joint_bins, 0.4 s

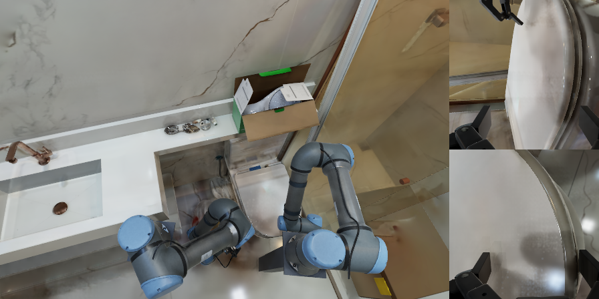R joints -91 -192 -119 -106 -100 -125, 218 -391 -479, 54 18 -83, -64 -55 -54, 87. L joints -142 -217 -80 100 93 84, 174 -115 -408, 62 -72 -30, -25 18 -95, 87. Camera -113 24 1046, 48 2 -88, 8 -100 2

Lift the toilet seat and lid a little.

126 128 129 129 124 128 253 128 128 128 128 128 128 255
